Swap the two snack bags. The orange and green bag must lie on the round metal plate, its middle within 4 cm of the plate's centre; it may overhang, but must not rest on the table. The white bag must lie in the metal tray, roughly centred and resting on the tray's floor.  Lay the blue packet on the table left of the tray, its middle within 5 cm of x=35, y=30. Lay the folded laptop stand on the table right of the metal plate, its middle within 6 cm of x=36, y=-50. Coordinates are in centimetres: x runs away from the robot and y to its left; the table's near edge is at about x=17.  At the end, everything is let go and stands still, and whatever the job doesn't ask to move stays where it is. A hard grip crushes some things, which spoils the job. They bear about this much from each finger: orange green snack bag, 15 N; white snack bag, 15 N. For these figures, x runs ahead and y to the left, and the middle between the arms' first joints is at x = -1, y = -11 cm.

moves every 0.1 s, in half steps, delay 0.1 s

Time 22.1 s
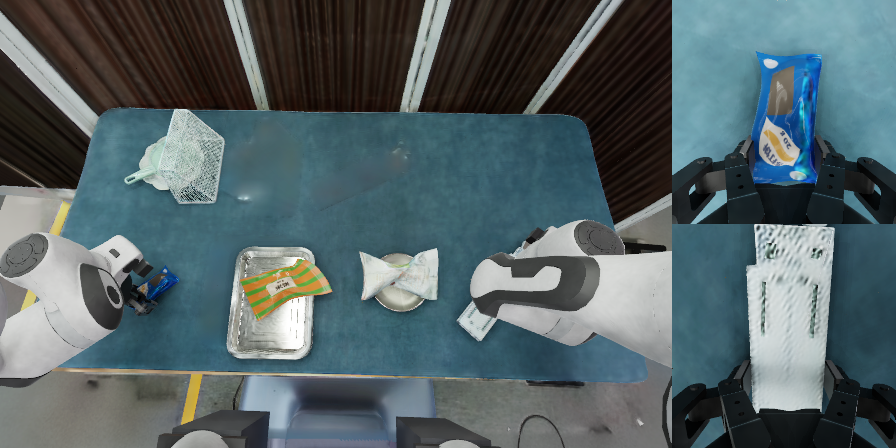C569 R593704293500600499574500433059e571547239 L391704289500600500579500439048e420546240

hold
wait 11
R500496500502500499526 L500498500500500500537
R500496500500500500526 L500498500500500500537
R500498500500500500526 L500498500500500500536
R499498498500500500519 L500498500500500500524
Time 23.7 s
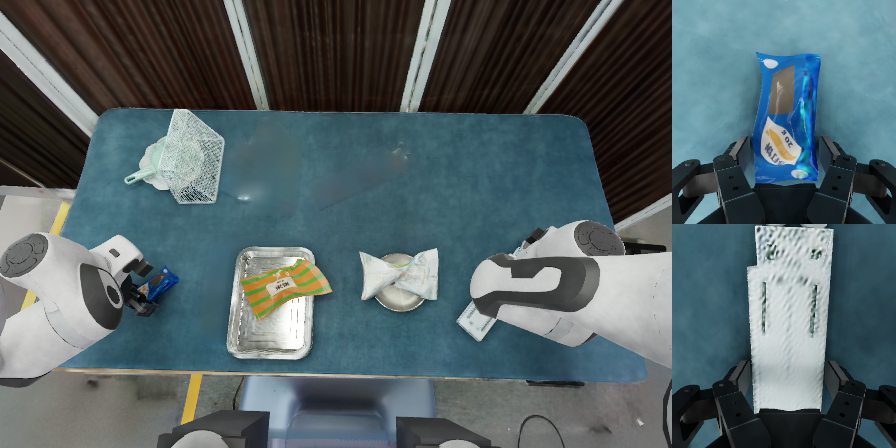C569 R593704294500600500574500433072e571546239 L391704289500600500579500439066e420546240

R499500496500500500506 L500498500500500500513
R499502496
R499504496
hold
hold
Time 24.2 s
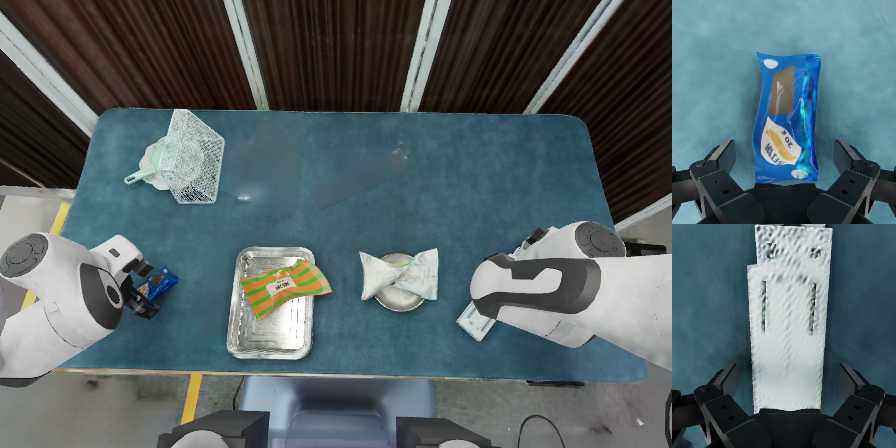C569 R592704293500600500574500433084e570546237 L391704289500600500579500439085e420545239

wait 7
R498474501 L500472500
R498444501 L500444500
R490416501 L502418499
R482396498 L506400498
R466390495501504502500 L509394497
R452396489503508503500 L512394492
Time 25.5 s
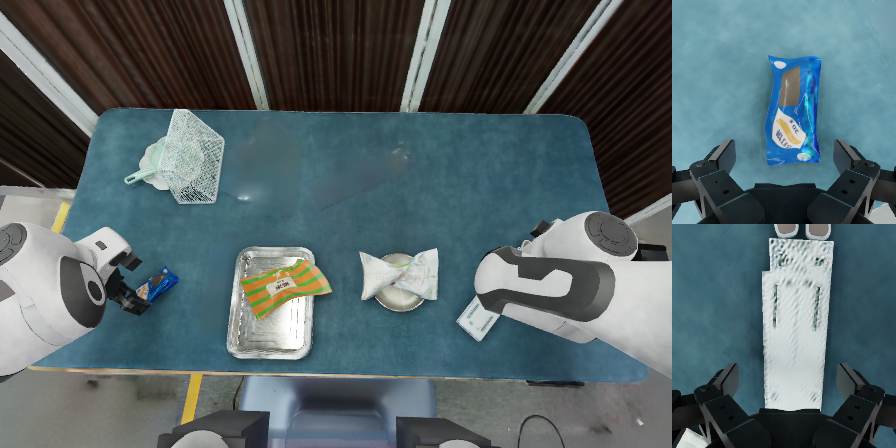C569 R591695295499600501574501433084e568543230 L389694290500600500579500438085e423542231

R438408486503512503500 L512400485
R427420485504514505500 L513404483
R417434487504514505500 L510436481
R411446489504514505500 L508464480
R406462491504514505500 L503490480
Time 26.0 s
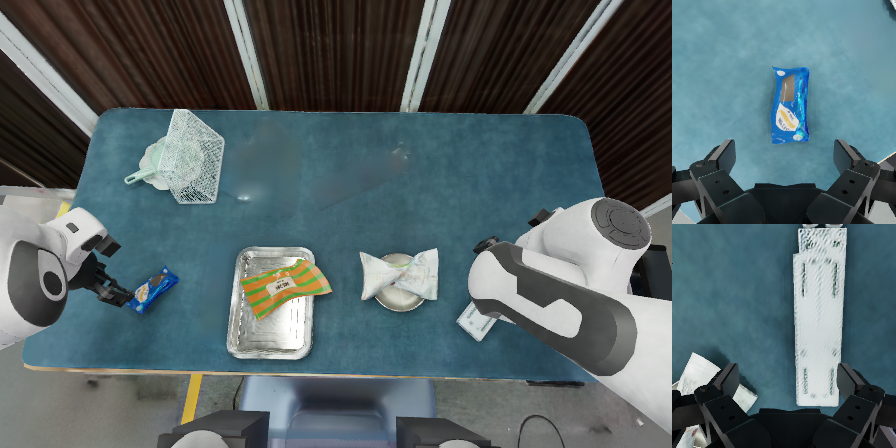C569 R579681295497600504570505429084e562538213 L390676291502600502578500438085e427537212

R404474491502514506500 L501508478495498504500
R404484491502514506500 L501512478495498504500
R404488491504514505500 L500512481495498504500
R404490493504514505500 L499508485
R406492497506514504500 L499504492
